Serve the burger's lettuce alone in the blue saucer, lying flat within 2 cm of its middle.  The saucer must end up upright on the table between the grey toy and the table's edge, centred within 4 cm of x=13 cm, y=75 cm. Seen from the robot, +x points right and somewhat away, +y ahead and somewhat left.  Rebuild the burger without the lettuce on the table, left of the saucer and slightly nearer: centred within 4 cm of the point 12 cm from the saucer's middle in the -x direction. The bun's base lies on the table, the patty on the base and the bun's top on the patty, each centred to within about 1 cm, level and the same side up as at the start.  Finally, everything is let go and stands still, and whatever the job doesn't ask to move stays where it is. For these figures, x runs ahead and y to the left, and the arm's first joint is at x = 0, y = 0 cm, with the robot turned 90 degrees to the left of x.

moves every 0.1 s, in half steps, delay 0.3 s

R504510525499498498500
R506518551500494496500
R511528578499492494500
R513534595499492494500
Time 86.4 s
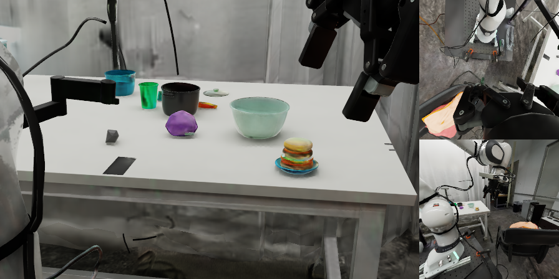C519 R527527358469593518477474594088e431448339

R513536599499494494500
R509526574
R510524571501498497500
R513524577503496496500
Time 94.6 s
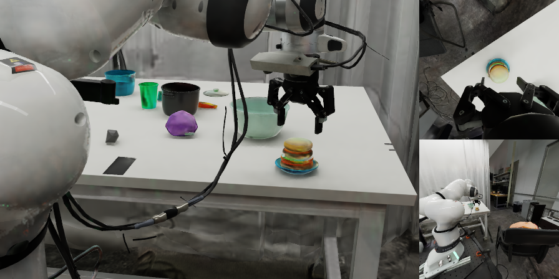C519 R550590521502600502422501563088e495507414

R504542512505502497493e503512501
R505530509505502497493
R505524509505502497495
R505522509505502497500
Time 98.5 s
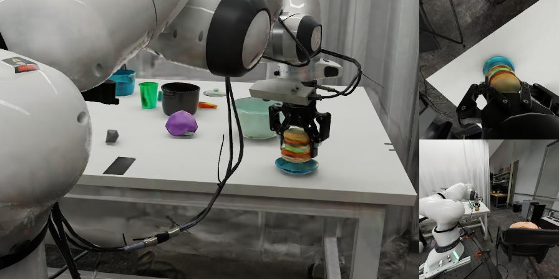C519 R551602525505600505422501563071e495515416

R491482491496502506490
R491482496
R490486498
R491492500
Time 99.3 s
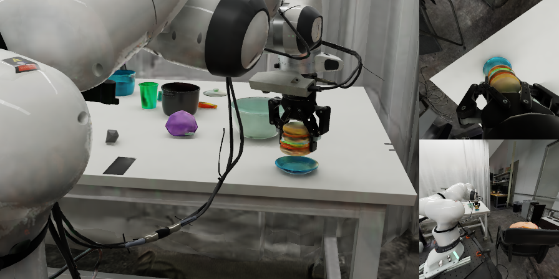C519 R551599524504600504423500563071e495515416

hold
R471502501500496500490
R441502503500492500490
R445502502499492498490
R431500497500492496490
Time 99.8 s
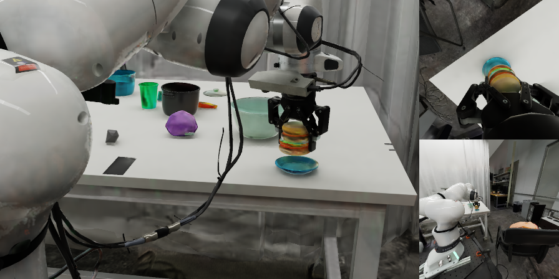C519 R550599524503600504423500564071e495515416

R423498495500492496490
R412498491500490496490
R427496486500492496490
R425496485499492494490
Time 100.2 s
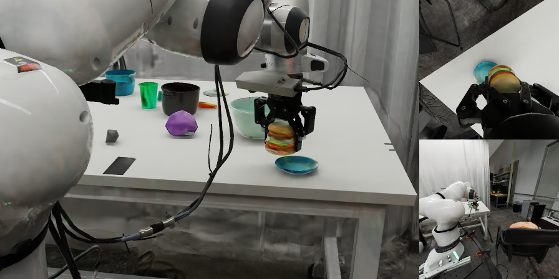C519 R541599527501600504421498561071e493511416

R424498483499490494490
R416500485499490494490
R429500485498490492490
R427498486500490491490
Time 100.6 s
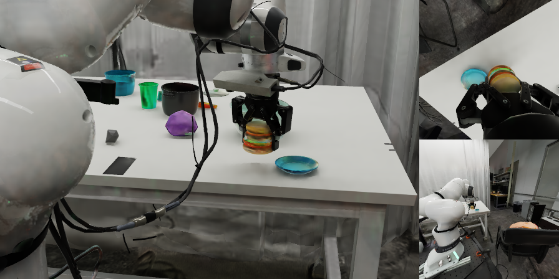C519 R528599528500600504418497557071e490503416

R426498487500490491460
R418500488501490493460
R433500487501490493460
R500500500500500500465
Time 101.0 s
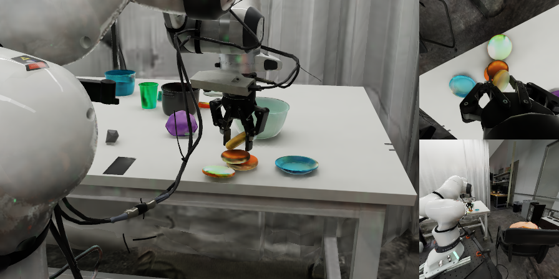C519 R516599528499600504416497554047e486498416

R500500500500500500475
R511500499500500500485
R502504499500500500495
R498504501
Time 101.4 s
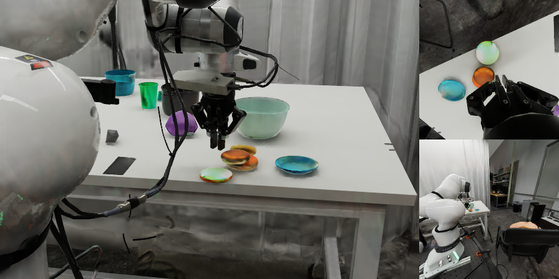C519 R506599529499600503414497551015e483495416

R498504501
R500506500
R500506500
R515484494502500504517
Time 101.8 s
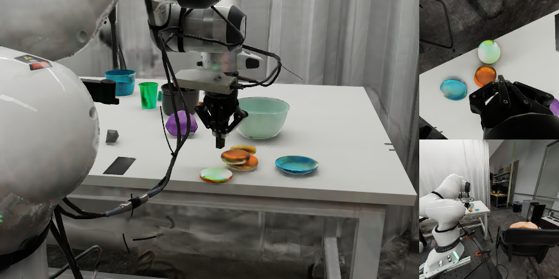C519 R507599529499600503414497551000e484495415

R530462489506502508517
R555456481513506516514
R576454472519508524500
R566466471515506521500
R568482465518506522500
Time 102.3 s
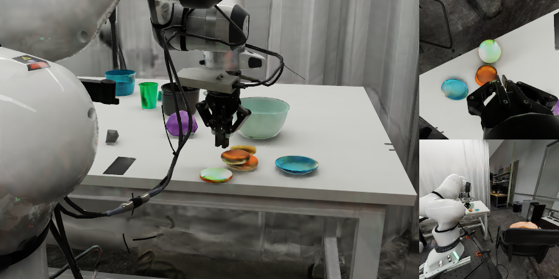C519 R509597529497600505415495553015e486495414

R564492467521506523500
R556498469522506520500
R564500467523506522500
R570500466524508524500
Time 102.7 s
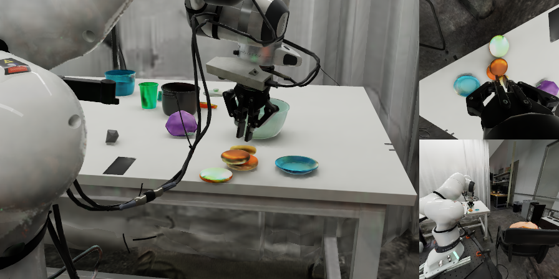C519 R522592525485598513420480557017e494493409

R562502472523508522500
R568510474523508522500
R571518477524508524500
R572522479523508522500
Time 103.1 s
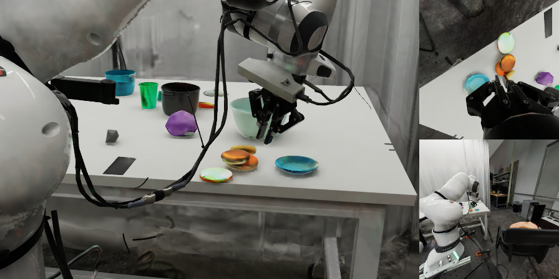C519 R532592520473594523426465558017e502493402

R577526483524510521500
R575526488522510520500
R566524493521508519500
R555522497517506516500
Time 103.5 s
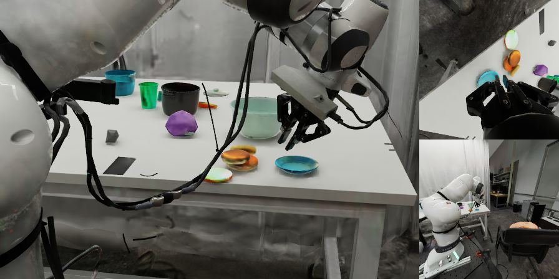C519 R542593516464588531434452558017e510495397

R541518501515504512500
R533514503512502510500
R527510504511500508500
R524508503508500507500
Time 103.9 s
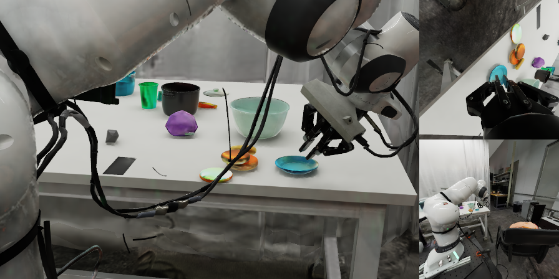C519 R553597512457580542443440556017e517502392

R523508502508500507500
R522508500507502505500
R522508500509502504500
R521510498507502505500
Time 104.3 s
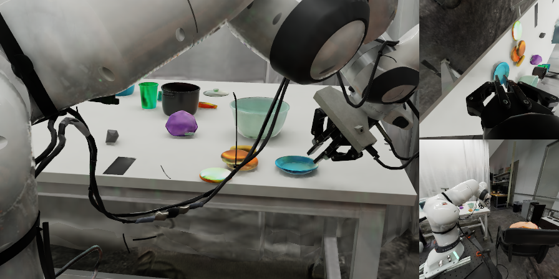C519 R557598511455577545446436555017e519507391

R517508498506500504500
R512506501505500502500
R506504504
R505502504
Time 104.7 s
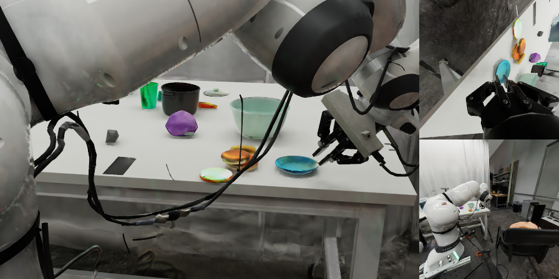C519 R560599510453575547449433554017e520510390

R504502503
R504504503
R503504501
R503504501
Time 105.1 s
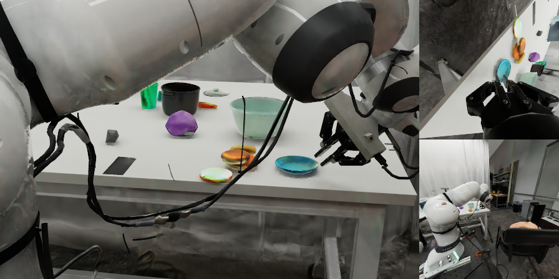C519 R560599510453574548450432554017e521511390

hold
hold
hold
hold
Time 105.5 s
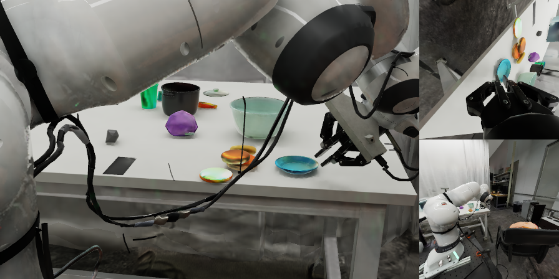C519 R561600511453573549449432553017e521511390

hold
R493512508
R485524514
R480534522
R476540528
R483538529
R490534528
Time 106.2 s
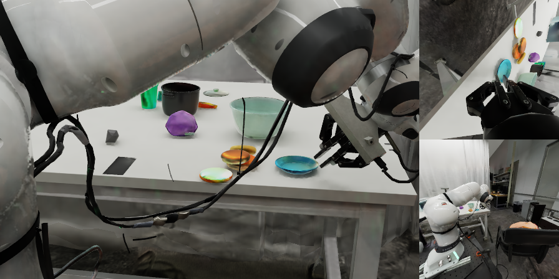C519 R560601511452573549450432553017e521512391

R499526521
R506522515
R507514510
R508512507
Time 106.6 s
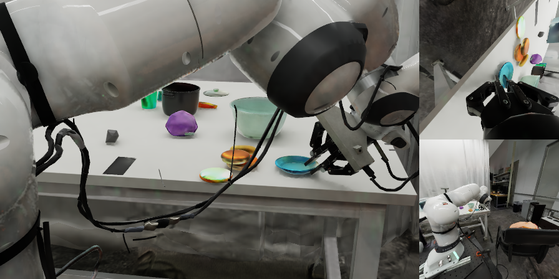C519 R556606514451572548450431552017e520515393

R505512506500502496482
R505512506500502496482
R505512506500502496486
R506510508500502496493
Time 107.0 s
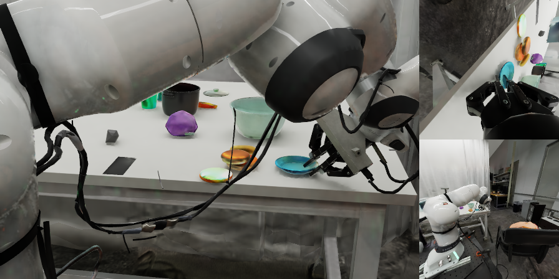C519 R556607515451572549450431552016e520517393

R505510506500502496493
R505510504498500496493
R503510501
R504510498
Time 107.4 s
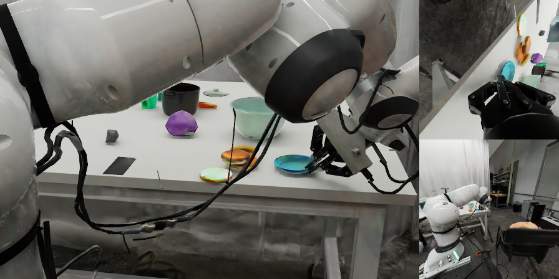C519 R556607515451572549450431552006e519517394

R503510496
R502510495
R502494495
R502480495
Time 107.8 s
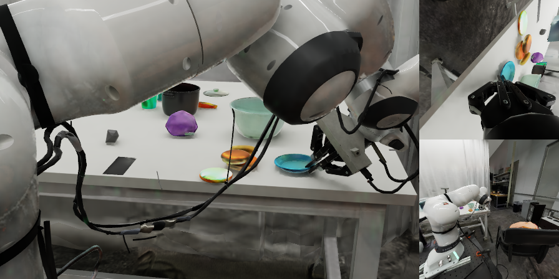C519 R556607516452572550450431552006e519518394

R502466495
R501454493
R500456491
R497460490
R494468488
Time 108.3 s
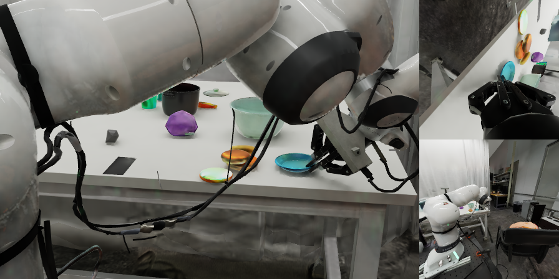C519 R556607517452572550450431552006e519518394

R491474487
R489478488
R489478488
R488480486
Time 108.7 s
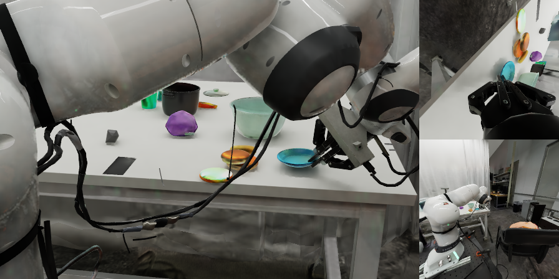C519 R558604517453573551449431551006e519516394

R488484486
R491492487
R495498487
R499504489
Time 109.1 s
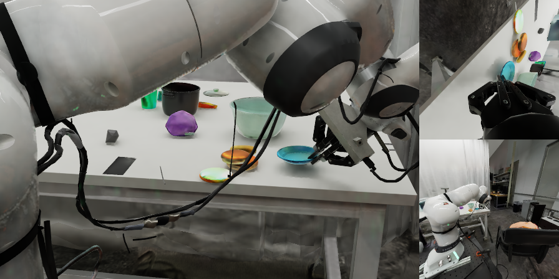C519 R557602517453573550449431552006e519515394

R501504493
R501504497
hold
R500498504
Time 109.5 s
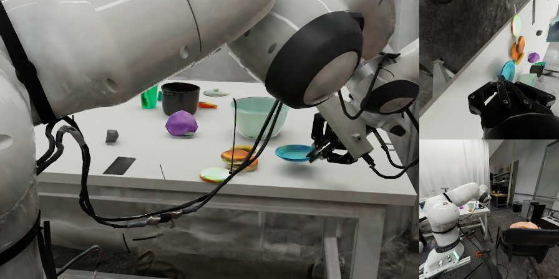C519 R556601515452573548449432553006e519513393

R501498506
R501498506
R500498504
R500498504
R500500504
R500500504
R500500504
R500500504
R502500504
R502500504
R504502503
R504502503
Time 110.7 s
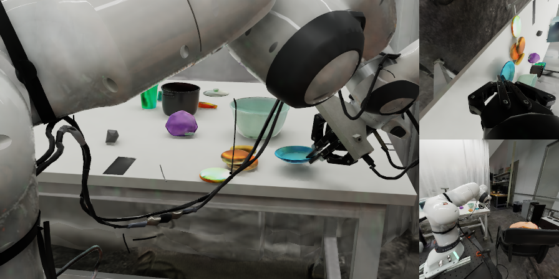C519 R556601515452573548449432553006e519512393

R489478505
R475456508502498499493
R447446511502494499493
R426446509500490500493
R415456505497488499493
R410476504497488499493
R405490504497486499493
R403500503497486499493
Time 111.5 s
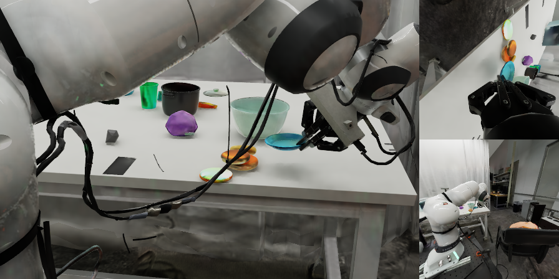C519 R551595518450572548447431550006e518509393

R429504498497490499493
R430504500499490498493
R427502502500488496493
R416502503500486496493
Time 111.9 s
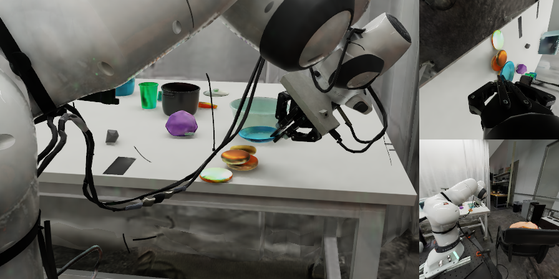C519 R537591521446572543444431546006e516504394

R434502503500488496493
R431500502500488496493
R428500504501486497493
R417500505501484497493
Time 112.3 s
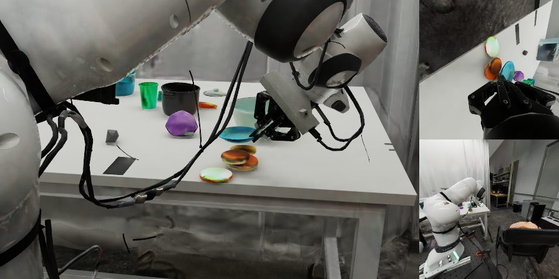C519 R525591522443572540442431542006e514501395

R437500503501488497493
R433500505500488496493
R429500505500488496493
R416498507501486497493
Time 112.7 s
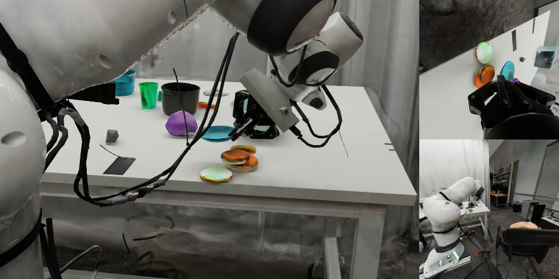C519 R512591525440572535438431537006e511500398

R437500503501490497494
R433500505501488497494
R431500506501488497494e473484518
R419500508501484497494e469486523
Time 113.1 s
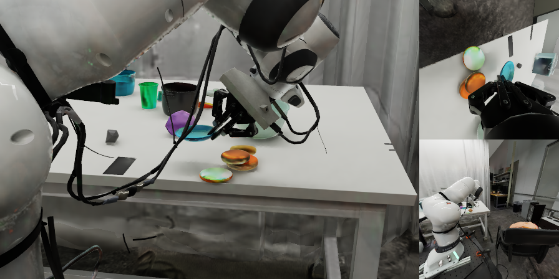C519 R501591527438572530436431533006e509500400

R437498505501488497494
R433500505499488498494
R433500505499486498494
R424500505499484498494
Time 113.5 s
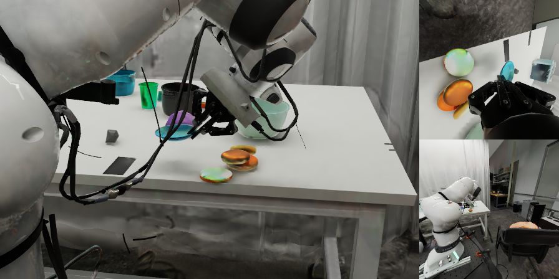C519 R489592529436572526433431528006e505499403

R443500502499486498494
R439506504499484498494
R437512508499484498494
R444514509499484498494
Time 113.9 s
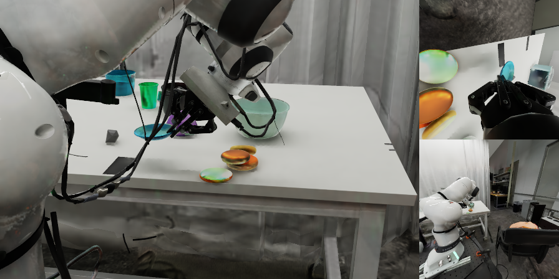C519 R478592531435572522431431523006e502499407

R446532512499488498494
R453546513500492500494
R462552513500494500494
R479544515
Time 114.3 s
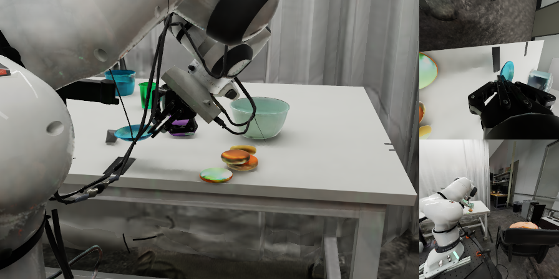C519 R467592531434573517429432518006e498500409

R490542516
R496538518
R498538519
R499536516503500501494
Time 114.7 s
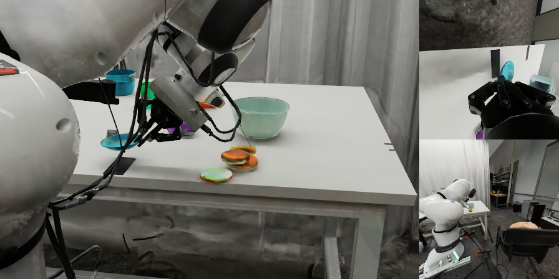C519 R460598531433573513428432516006e495503412

R498532517
R499528516
R502528517
R504528516
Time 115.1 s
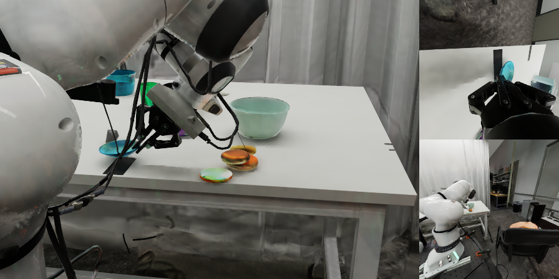C519 R459602531433573513429432516006e495505413

R506524515
R506520515
R505518513
R505516513504500498514
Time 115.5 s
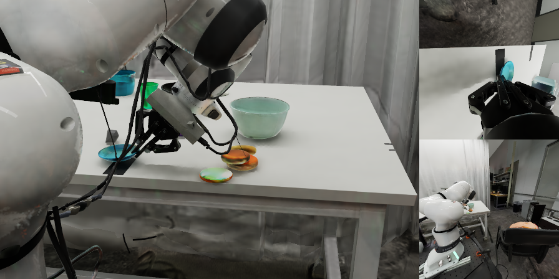C519 R458604532433573512429432516006e495508414

R505514513504500498511
R505512513504502498511
R505512513
R505512513
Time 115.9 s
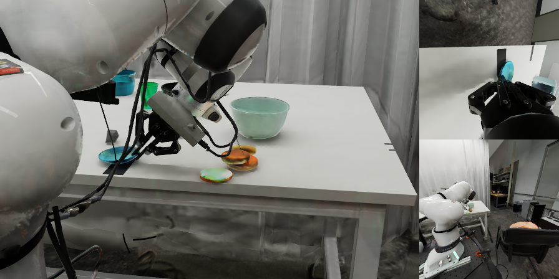C519 R458606532433573512429431515011e495508414

R503510510
R502508508
R500506504
R499506503
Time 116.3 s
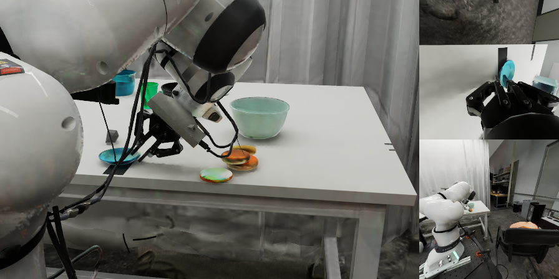C519 R459606533433573513428432515018e495509415

R500504500
R500504500
R499504498
R499504498
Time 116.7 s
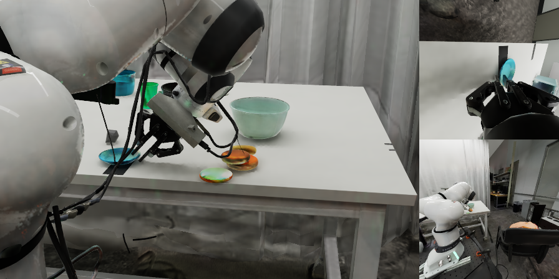C519 R459606534433573514428432515017e494509415

R499504498
R499504498
R499504498
R499504498
R499504498
R517486494497500499540
R537468488498502496540
R562454472492508484540
R582444453484512470540
R590442438480516461540
R588442426478518457538
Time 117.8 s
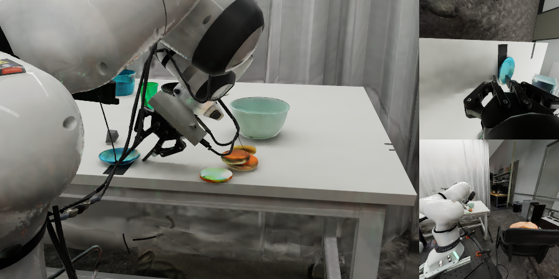C519 R460605535434573515428432515031e494509415

R568454427481516463528
R570472421479518459519
R575486419477520456509
R554492430482516464500
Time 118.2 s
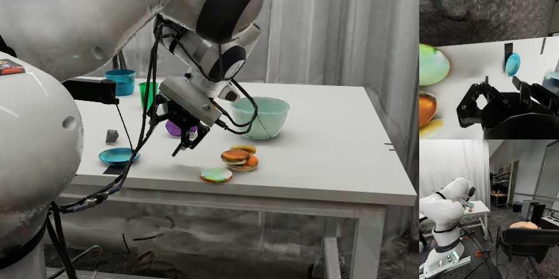C519 R474599532447584515420445523074e493499412

R556494429482516464500
R564496427482518464500
R559496431484518468500
R557494432484518470500
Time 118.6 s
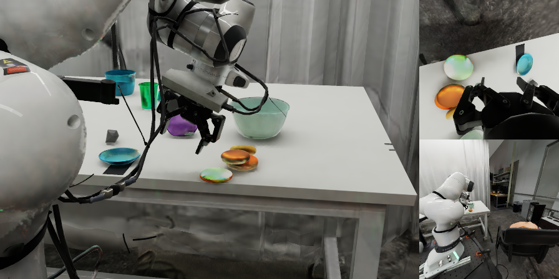C519 R484598526463592512414461532088e491491410

R552492435485516472500
R548492437486514473500
R540492441487514475500
R528492450490512480500
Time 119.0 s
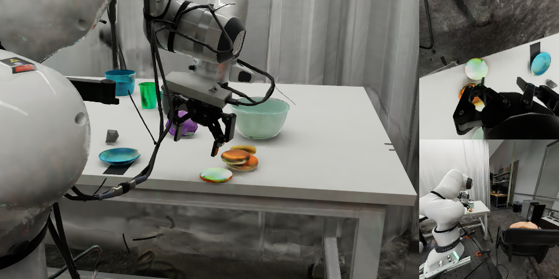C519 R494599520479598508411478541088e487486409

R523490452492510484500
R517490455493510486500
R517492455494510488500
R516492456492508488500
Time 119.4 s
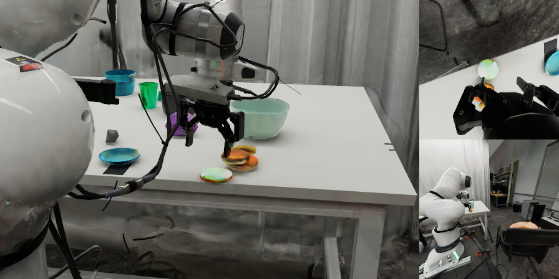C519 R500600517490599504411489545088e485484408

R516492456493508490500
R514492457493508490500
R510490459494508492500
R505490461495506494500
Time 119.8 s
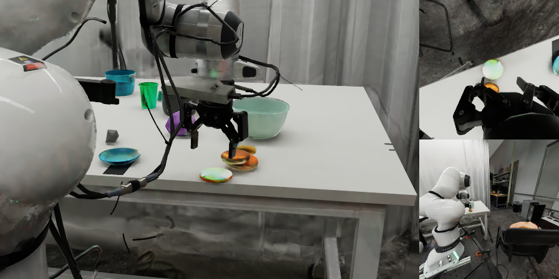C519 R503600515495600503412494547088e484483408

R500490464495506496500
R498490465495506496500
R498490465495506496500
R498490465495504496500
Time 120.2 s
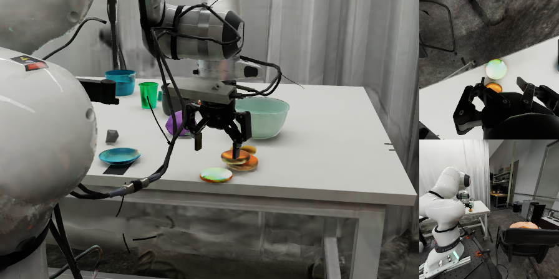C519 R505600514498600502413497548088e483482408

R497492468
R495498473
R494504480
R496506488
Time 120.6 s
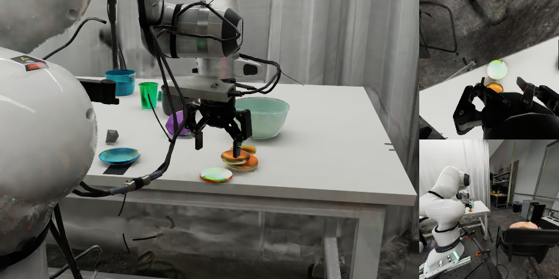C519 R506599513500600501413499550088e483481408

R498506496
R501504502
R503502505
R503502505
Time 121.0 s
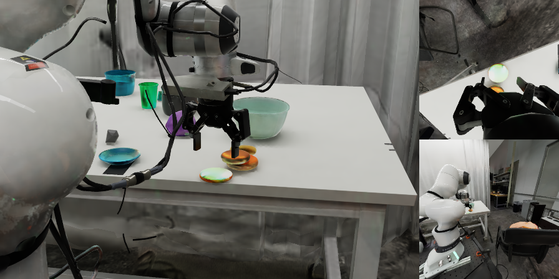C519 R505599509501600499414501550088e482478406

R501502506
R500502504
R498502505
R498502505
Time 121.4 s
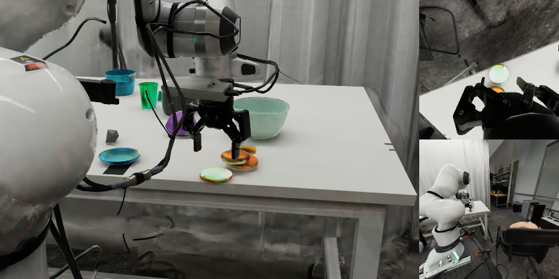C519 R505599509501600500414501551088e482478406

R498502505
R498502505
R498502505
R500502504
R502502504
R502502504
R502502504
R500502504
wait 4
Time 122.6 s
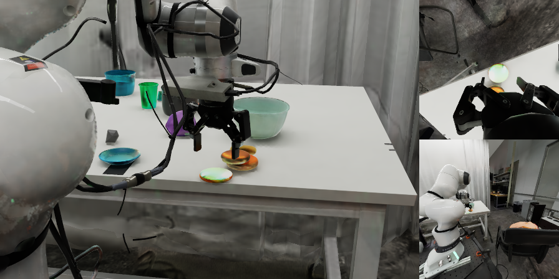C519 R505599510500600500414500551088e482479406

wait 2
R501518497
R501534497
R500542500
R502544504
R503538505
